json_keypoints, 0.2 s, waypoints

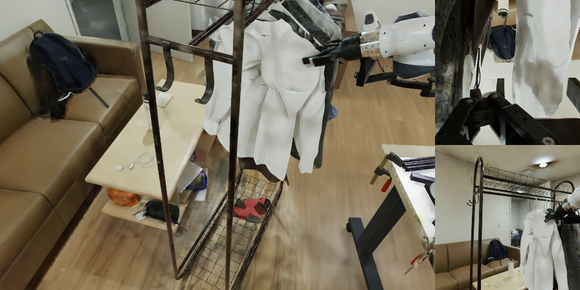R 604 -180 795, 76 -46 -46, 50 86 -4, 70. Camera 840 724 1256, 5 -71 -70, -100 -7 0
{"arm": {"points": [513.0, -125.2, 849.9, 581.6, -219.5, 796.5, 626.9, -141.4, 793.3]}}

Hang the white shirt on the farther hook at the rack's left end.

{"arm": {"points": [522.8, -128.9, 849.8, 595.9, -217.6, 795.6, 636.7, -144.5, 795.4]}}
